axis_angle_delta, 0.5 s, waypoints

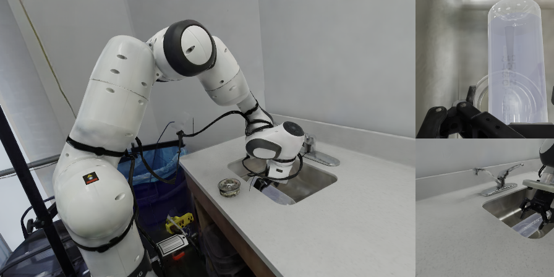R 565 145 -92, 2 45 -89, 100 -7 -1, 88. Camera 69 -427 430, 40 86 -32, 87 -47 -17

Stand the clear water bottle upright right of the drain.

position: 0.7 1.2 -3.1; rotation: -0.76 -0.50 0.41 0.5
